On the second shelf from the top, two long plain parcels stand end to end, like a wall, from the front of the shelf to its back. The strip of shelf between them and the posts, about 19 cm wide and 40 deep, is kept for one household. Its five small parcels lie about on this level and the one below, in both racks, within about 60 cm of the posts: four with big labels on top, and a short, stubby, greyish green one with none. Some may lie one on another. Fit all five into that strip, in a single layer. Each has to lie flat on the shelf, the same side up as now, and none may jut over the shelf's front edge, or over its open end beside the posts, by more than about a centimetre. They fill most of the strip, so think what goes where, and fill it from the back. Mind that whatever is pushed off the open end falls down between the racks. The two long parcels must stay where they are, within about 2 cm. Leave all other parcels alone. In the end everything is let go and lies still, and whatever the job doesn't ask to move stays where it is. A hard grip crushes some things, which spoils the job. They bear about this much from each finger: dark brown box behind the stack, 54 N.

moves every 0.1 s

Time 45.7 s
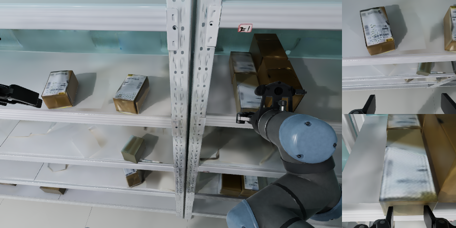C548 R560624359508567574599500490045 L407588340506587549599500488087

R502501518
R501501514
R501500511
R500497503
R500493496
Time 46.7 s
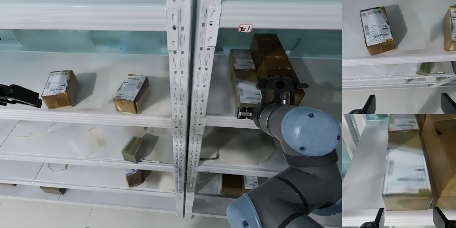C548 R560620360508566575599500490075 L407588340506587549599500488087

R499490485500500500519
R499493490500500500505
R500497494
R500499496
R500500498
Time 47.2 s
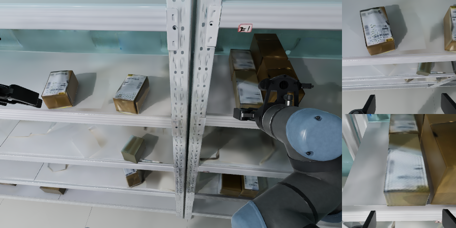C548 R560618357508566575599500490087 L407588340506587549599500488087

hold
hold
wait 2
R511497495
R538490483502500500500
R570480464505500501500
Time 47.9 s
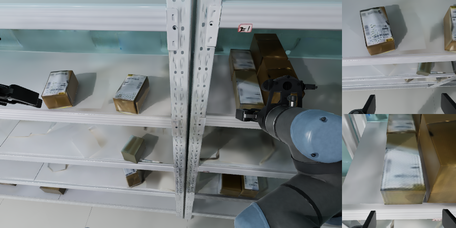C548 R563617355508566575599500490087 L407588340506587549599500488087

R594471445508500500500
R600467434511500499500
R585471438510500498500
R559479454508500498500
R535487471505500498500
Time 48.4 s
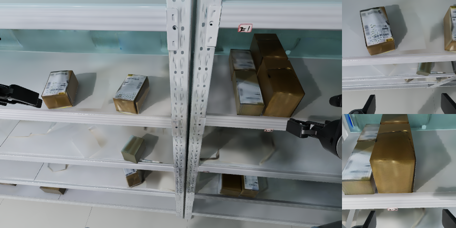C548 R588609338508559580599501489087 L407588340506587549599500488087

R518493484503500498500
R508496493
R504498497
R502499499
hold
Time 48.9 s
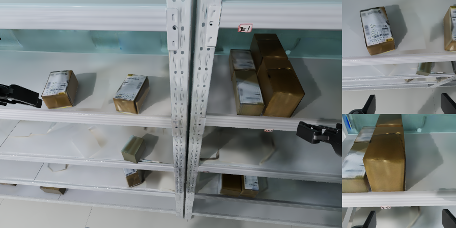C548 R592608336509558581599500489087 L407588340506587549599500488087

hold
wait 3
L499501502
L495504508501498500500
L489508518502497501500
L483514528504494501500
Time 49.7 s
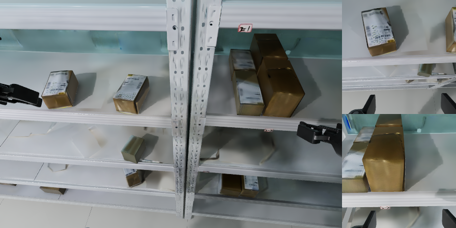C548 R592608336509557581599499489087 L406589342505587550599501489087

L479520539506493502500
L476525547508491502500
L476529553509489502500
L478532556511488501500
L481534556512488501500
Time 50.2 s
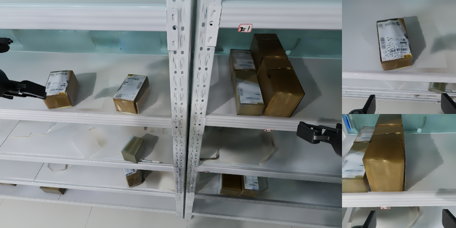C548 R592608336509558581599499489087 L399596356498582557600503499087

L485534553513488500500
L490533549513489499500
L494531543512490499500
L497527536511491498500
L499522528509492498500
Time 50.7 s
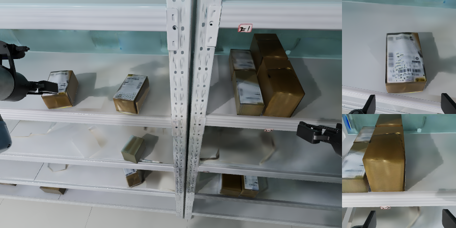C548 R592608336509558581599500489087 L396605370492574567599502511087

L501517520507494498500
L501511513505496499500
L501507507503498499500
L501504504
L500502502
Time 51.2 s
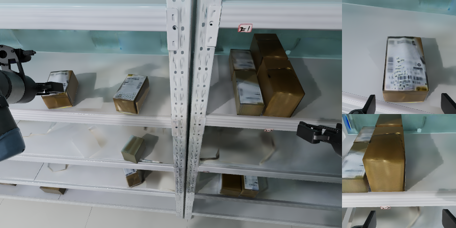C548 R592608336509558581599500489087 L396609374490571570599500515087

hold
hold
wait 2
L499504504
L498508508500501500500
L496512512500502501500
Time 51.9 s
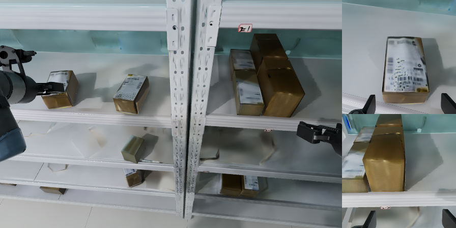C548 R592608336509558581599500489087 L396610375490571570599499515087

L496515514
L496513513
L497513513
L498513512
L498512512
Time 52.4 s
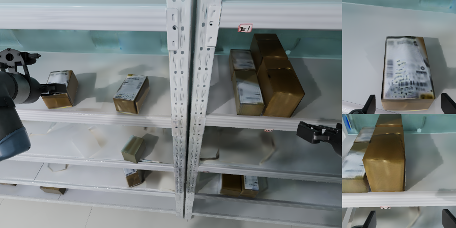C548 R592608336509558581599500489087 L395614379491571570599500513087

L499512511
L499511511
L499510510
L499509509
L499508508
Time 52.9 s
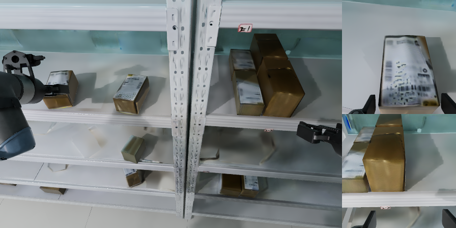C548 R592608336509558581599500489087 L395617382491571570599500513087

L499507508
L499506507
L499505506
L499504506
L499503505
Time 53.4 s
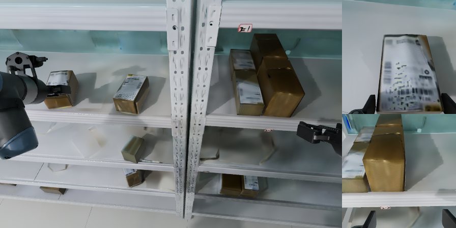C548 R592608336509558581599500489087 L395619384491571570599500513087

L499503505
L499503505
L499503504
L499502504
L500502504
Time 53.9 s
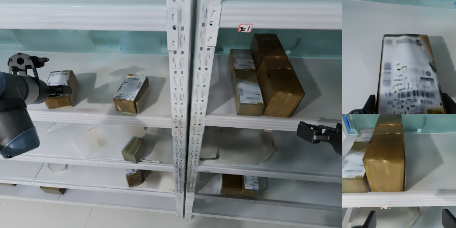C548 R592608336509558581599500489087 L394621385491571570599500513087

L500502504
L500501503
L499501503
L499501503
L499501503
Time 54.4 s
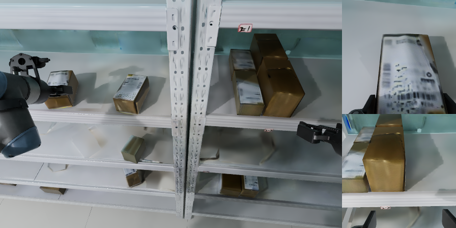C548 R592608336509558581599500489087 L394621386491571570599500513087

L499502504
L500502504
L500502504
L500501503
hold
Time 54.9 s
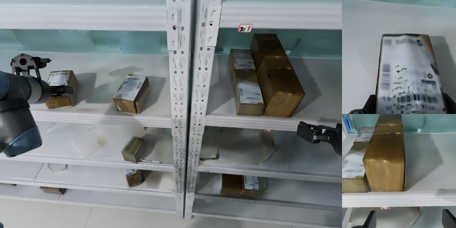C548 R592608336509558581599500489087 L394622387491571570599500513087

hold
hold
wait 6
L500500499500501499460
L500500499500501499460
L500500499500501500460
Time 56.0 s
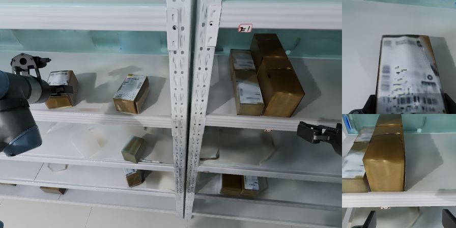C548 R592608336509558581599500489087 L394622388491571570599500513082

hold
L500501499499500500460
L500501499499500500460
L500501500499500500460
hold
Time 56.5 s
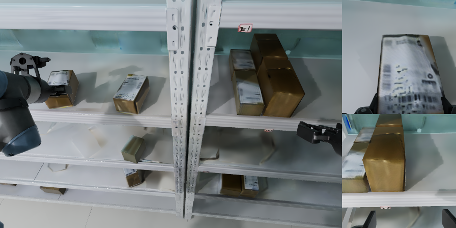C548 R592608336509558581599500489087 L394622387492571570599500512076

hold
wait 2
L500496498
L500490495
L501485493
L501479491
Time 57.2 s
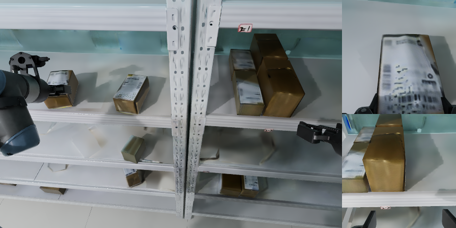C548 R592608336509558581599500489087 L394621386492571569599500512076

L501478491
L501482493
L500488496
L500492498
L500495500
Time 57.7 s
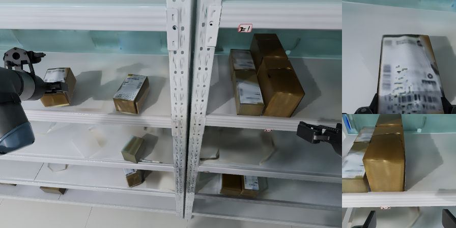C548 R592608336509558581599500489087 L394616384492571569599500512076

L500496500
L500497500
L500498500
hold
hold
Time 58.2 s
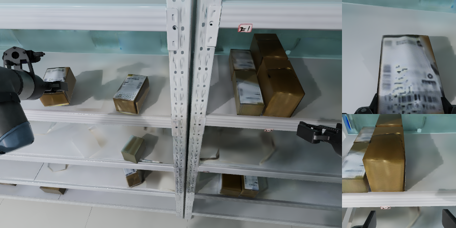C548 R592608336509558581599500489087 L395616384491571570599500512076

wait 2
L510498496
L534495482499499500490
L568490459498498499490
L599487429497497499490
L586489436497498499490
L595489413498497500490
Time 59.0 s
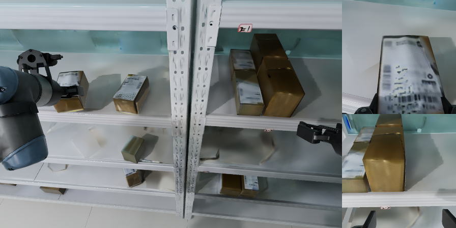C548 R592608336509558581599500489087 L414612372490572569599500514076

L594491393499497500490
L573494410
L568496396501497501490
L554499394503497501490
L543501396504497501490
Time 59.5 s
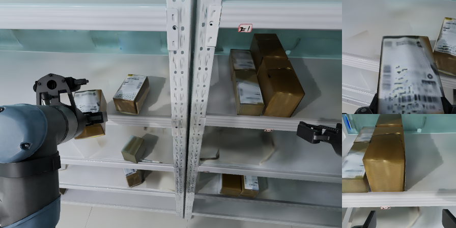C548 R592608336509558581599500489087 L437609342488572569599500517076

L530502413504498500490
L517503440503499500490
L509503464
L504503481
L502502491
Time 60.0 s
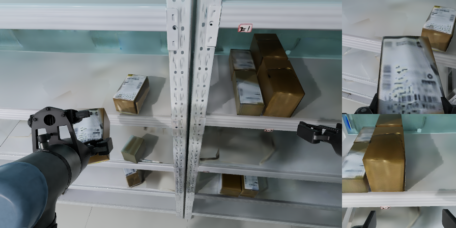C548 R592608336509558581599500489087 L443610325487569571598500518076

L501502496
L500502498
L500502499
hold
hold
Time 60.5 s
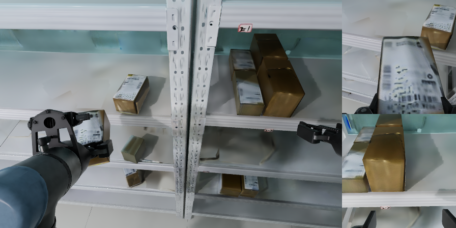C548 R592608336509558581599500489087 L443610324487569571598500518076

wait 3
L505500502
L518499507499502500490
L540499513499505500490
L567500519499508499490
L595505520499511499490
L620512515499513500490
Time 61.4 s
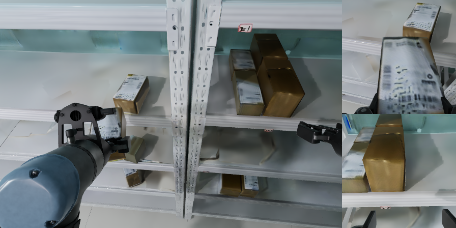C548 R592608336509558581599500489087 L457611328491571570599500512076

L600511509500510500490
L610517499501511500490
L612521489502511500490
L610524482502510500490
L592521481502509500490
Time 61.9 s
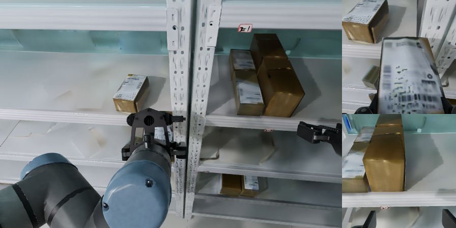C548 R592608336509558581599500489087 L490616327499570571600500501076

L565515484502506500490
L539509489502504500490
L521504494
L510501497
L505500499
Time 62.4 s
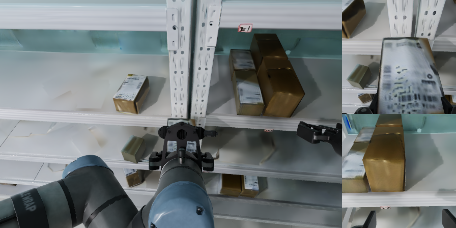C548 R592608336509558581599500489087 L503620324502569572600501496076

L503499500
hold
hold
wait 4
L508498504
L530494512499501500490
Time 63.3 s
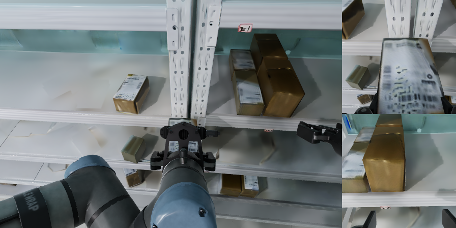C548 R592608336509558581599500489087 L504619324503569572600500496076

L560492522499503500490
L586492529498505500490
L598495531499505500490
L588498526499505500490
L564501518499503500490
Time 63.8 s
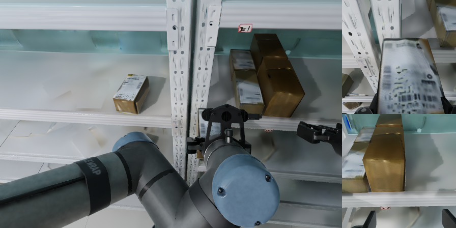C548 R592608336509558581599500489087 L527617332506570571600500492076

L540502511
L522502505
L511502502
L505502501
L502501500
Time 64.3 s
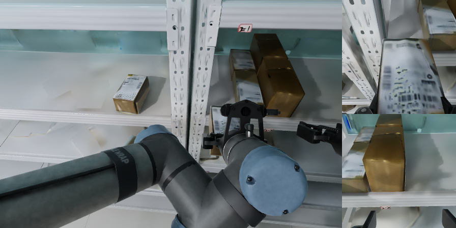C548 R592608336509558581599500489087 L534617334507570571600500491076

hold
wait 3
L499500505505500500490
L500500511510500499490
L501501516510501499490
L501501520508501499490
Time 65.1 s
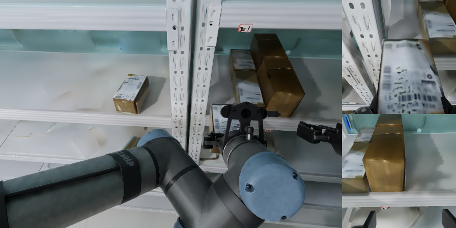C548 R592608336509558581599500489087 L535617336507566575600500491076

L501501522505500500490
L501501524
L501501519
L502501520
L502502520
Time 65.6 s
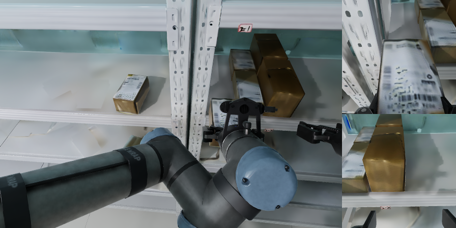C548 R592608336509558581599500489087 L535618342507564577600500491076

L502503522
L502503524
L502504525
L502504525
L502503519
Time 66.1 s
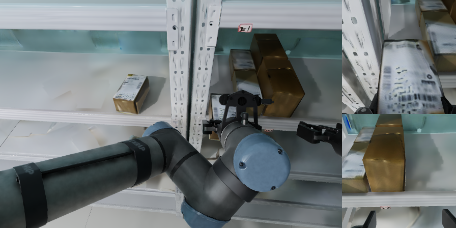C548 R592608336509558581599500489087 L536619349507564577600500491076

L502503519
L502503520
L502503522
L502503524
L502504524
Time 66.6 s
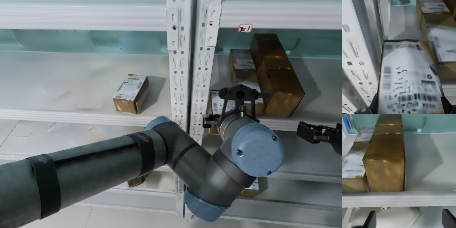C548 R592608336509558581599500489087 L536620355507564577600500491076

L502504525
L502503519
L502503518
L502504516
L501504513
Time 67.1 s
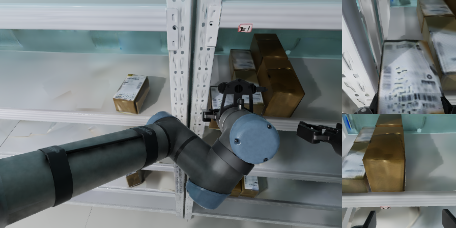C548 R592608336509558581599500489087 L537621361507564577600500491076

L501504511
L500503507500501499514
L500503505500501499512
L500502502500500500512
L500502501500500500512
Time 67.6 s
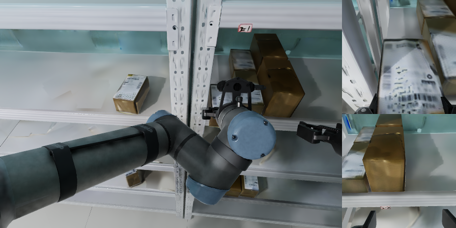C548 R592608336509558581599500489087 L537622363507563577600500491082

L500501500500500500511
L499500499
L499496494
L499492489
L498488485
L498485482
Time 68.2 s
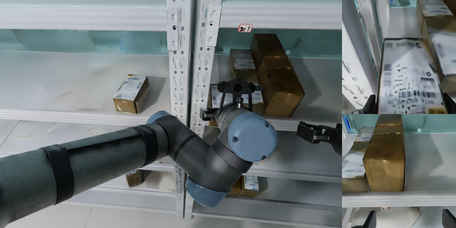C548 R592608336509558581599500489087 L537621361507564577600500491087

L498486482
L498485482
L498485482
L498484481
L498484481
